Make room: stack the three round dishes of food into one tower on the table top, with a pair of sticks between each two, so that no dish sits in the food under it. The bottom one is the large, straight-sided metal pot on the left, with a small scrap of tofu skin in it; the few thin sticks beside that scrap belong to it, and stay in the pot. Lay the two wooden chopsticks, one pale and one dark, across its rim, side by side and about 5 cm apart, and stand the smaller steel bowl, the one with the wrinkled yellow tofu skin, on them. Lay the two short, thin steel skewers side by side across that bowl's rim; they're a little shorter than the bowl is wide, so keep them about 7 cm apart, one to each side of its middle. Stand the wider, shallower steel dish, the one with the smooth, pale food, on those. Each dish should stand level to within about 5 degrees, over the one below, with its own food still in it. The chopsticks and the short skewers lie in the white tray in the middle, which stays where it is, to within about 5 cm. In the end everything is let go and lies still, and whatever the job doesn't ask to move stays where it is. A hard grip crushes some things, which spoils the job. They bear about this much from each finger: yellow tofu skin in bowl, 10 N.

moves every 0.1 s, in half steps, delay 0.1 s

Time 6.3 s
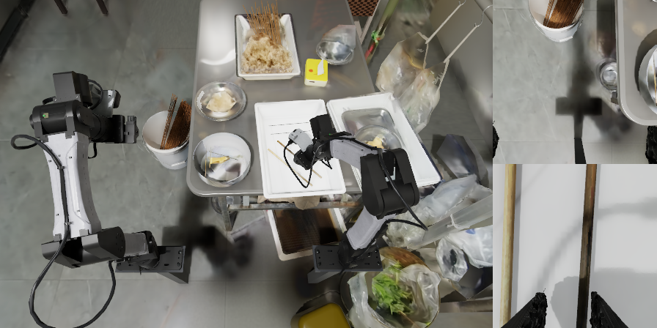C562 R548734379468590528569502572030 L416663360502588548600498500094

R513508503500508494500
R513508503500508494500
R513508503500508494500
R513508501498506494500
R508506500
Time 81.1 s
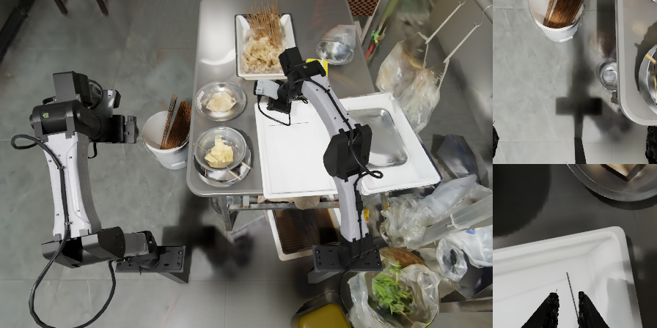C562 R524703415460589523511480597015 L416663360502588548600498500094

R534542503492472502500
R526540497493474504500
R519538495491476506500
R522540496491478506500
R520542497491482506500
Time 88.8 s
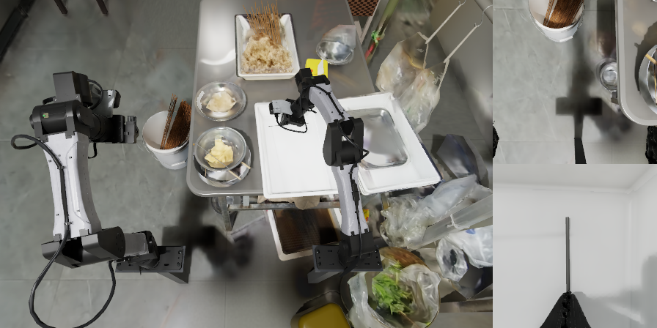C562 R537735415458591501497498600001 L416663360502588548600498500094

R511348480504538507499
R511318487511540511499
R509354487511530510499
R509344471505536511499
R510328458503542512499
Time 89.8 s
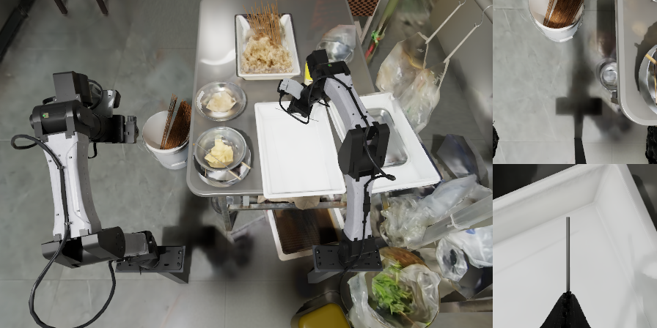C562 R537701408457588518539500592001 L416663360502588548600498500094

R438402446507526511499
R431414444505526509499
R420418449511524510499
R415412463518522512499
R419416468520522511499
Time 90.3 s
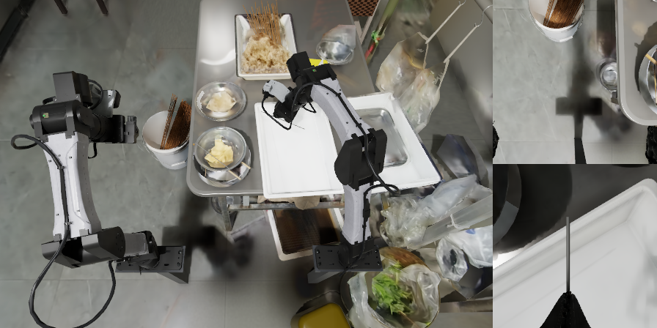C562 R522698398460590518548504588001 L416663360502588548600498500094

R446416483520518511499
R446418483520518513499
R441420481520518513499
R427420476520518513499
R440420479518514514499
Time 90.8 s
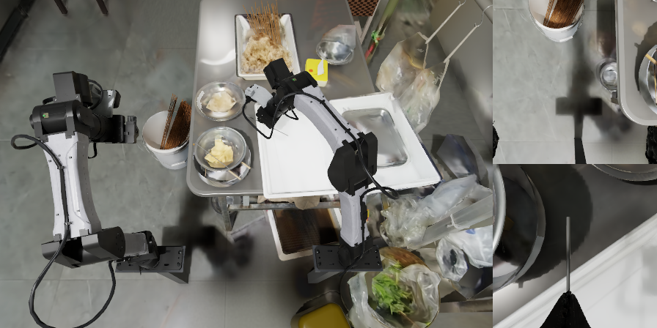C562 R511698395462590521553503585001 L416663360502588548600498500094

R438420477519514516499
R438422484519516516499
R427422484521518515499
R439424489519514516499
R436426492519514518499
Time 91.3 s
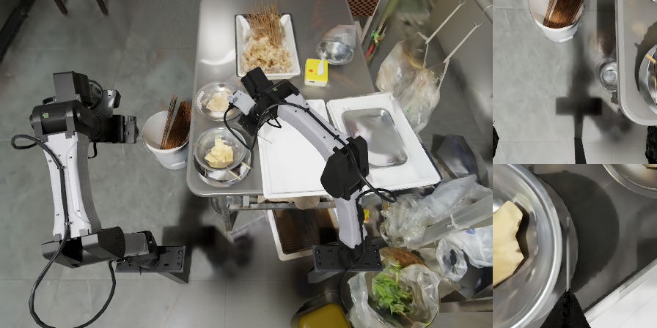C562 R496696387462589524556501583001 L416663360502588548600498500094

R446434500517514516499
R447442504514514515499
R449446503514514513499
R454446498512512513499
R468446498512510513499
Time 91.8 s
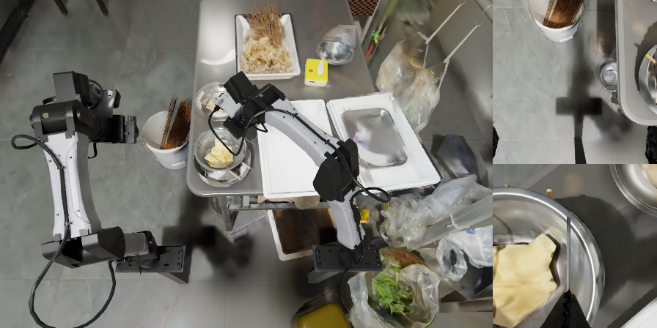C562 R488695385462588528560501580001 L416663360502588548600498500094

R475444500512508513499
R478444504512508513499
R476444502512508513499
R473444499512506513499
R470444498511506511499
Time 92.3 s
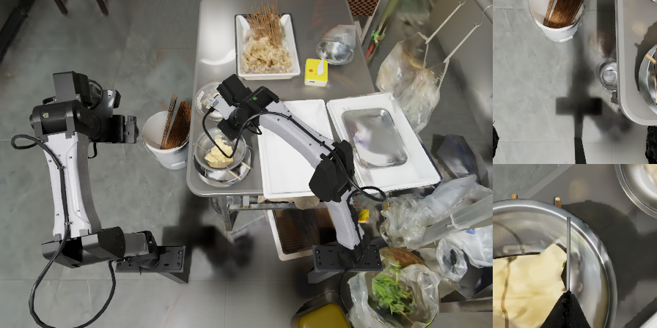C562 R484696384462588529562501579001 L416663360502588548600498500094

R473444499511506511499
R482446501511506511499
R493450498509506510499
R498450501509506510499
R498450501509504510499
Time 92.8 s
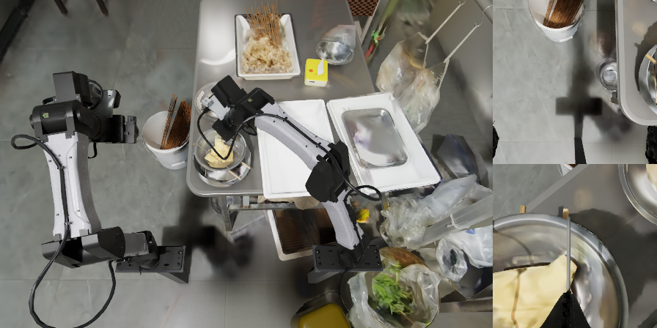C562 R481695384462587530562500578001 L416663360502588548600498500094

R498450501509504510499
R496452499509504510499
R496452499509502510499
R496452499508500508499
R498454501508500508499
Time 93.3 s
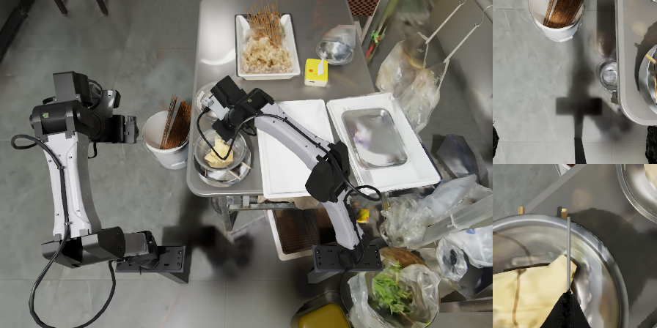C562 R481695384462587531564500577001 L416663360502588548600498500094

R499458502508500508499
R502472499505500505499
R500490500
R499506502
R497514503
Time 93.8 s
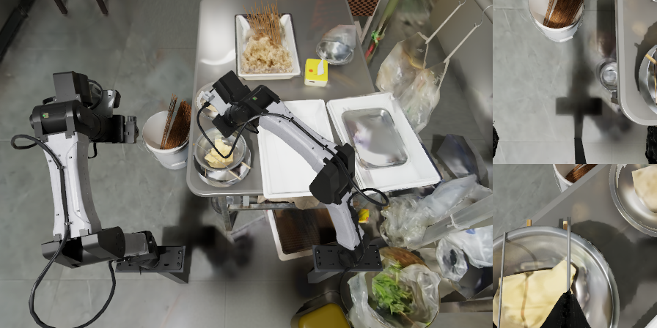C562 R481687384458584535564500577001 L416663360502588548600498500094

R497514503
R497514503
R497514503
R497512503
R498512501
R498512501
R498512501
R498512501
R498512501
R499512502
R499512502
R499510502
R500504500
hold
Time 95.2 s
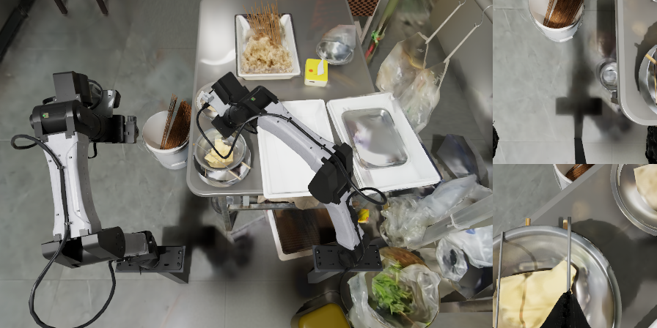C562 R481689384459585534564500577001 L416663360502588548600498500094

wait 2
R501516502498500499499
R497534503495500495499
R495552505492500492499
R497564505491500490499
R497560503491500490499
R500534500495500495499
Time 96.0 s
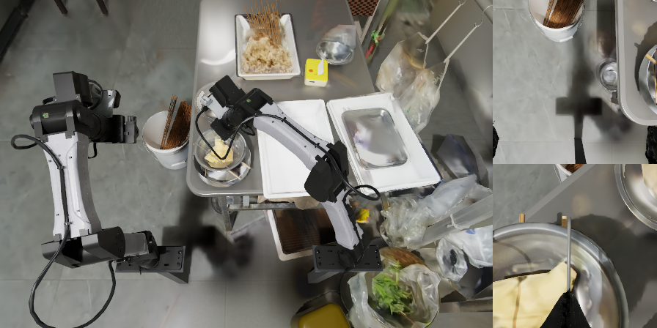C562 R480696385462587532564500577001 L416663360502588548600498500094

R500530500495500495499
R502530499495500495499
R502536499494500493499
R502536499494500493499
R501528498495500495499
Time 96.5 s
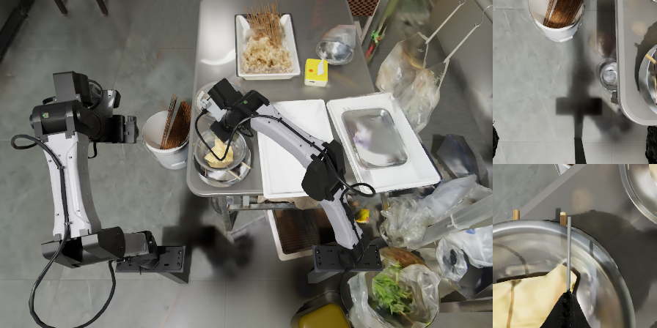C562 R479699386463588531564500577001 L416663360502588548600498500094

R501526498495500495499
R501526498495500495499
R501530498495500495499
R501524498495500495499
R503518497
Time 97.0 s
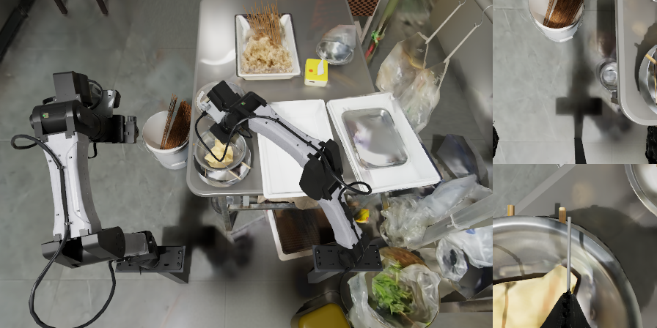C562 R479703386465589529564500577001 L416663360502588548600498500094

R503514497
R503510497
R503510497
R503510497
R503508497
R503506497
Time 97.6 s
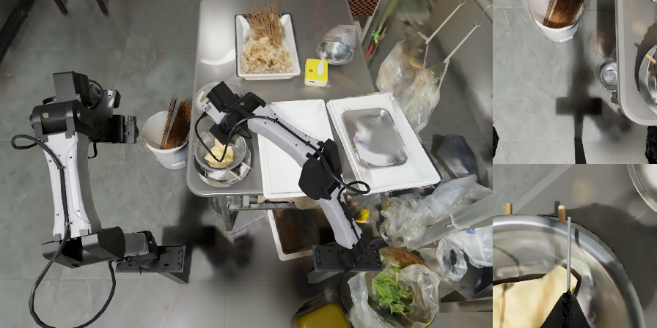C562 R479704386466589528564500577001 L416663360502588548600498500094

R503504497
R503500497
R503500497
R503500497
R505504495
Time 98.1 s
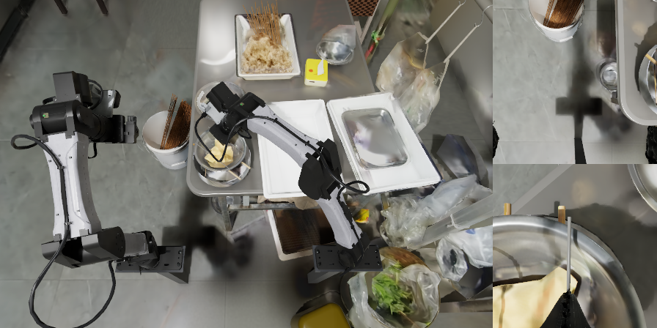C562 R479704386466589528564500577001 L416663360502588548600498500094

R505504495
R503502497
R503502497
R503502497
hold
hold
